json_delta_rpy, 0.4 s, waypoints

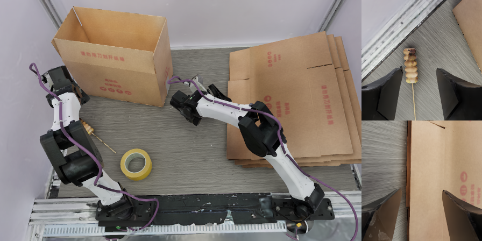R 405 -60 74, 71 -57 -42, -5 -63 78, 63. L 369 517 136, 45 49 -75, 75 -66 2, 51. Camera -148 64 963, 47 4 -88, 0 -100 -5

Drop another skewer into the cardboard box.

{"right": {"position": {"x": -0.1, "y": -0.2, "z": -0.3}}, "left": {"position": {"x": -23.2, "y": 1.8, "z": -35.8}, "rotation": {"roll": -4.0, "pitch": 5.3, "yaw": 3.3}, "grip": 0.62}}
